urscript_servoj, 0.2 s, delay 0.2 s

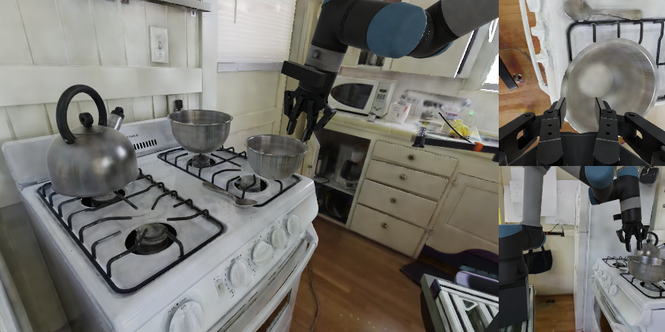R joints -220 -83 116 -134 -87 -107, 500 -221 173, 19 -8 -98, 91 -37 21, 36. Camera 406 381 340, 31 -86 -41, -93 -37 6
servoj([-3.8310, -1.4534, 2.0231, -2.3399, -1.5167, -1.8697])
rq_move(147)

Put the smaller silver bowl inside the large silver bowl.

servoj([-3.8437, -1.4756, 2.0508, -2.3437, -1.5136, -1.8804])
rq_move(146)
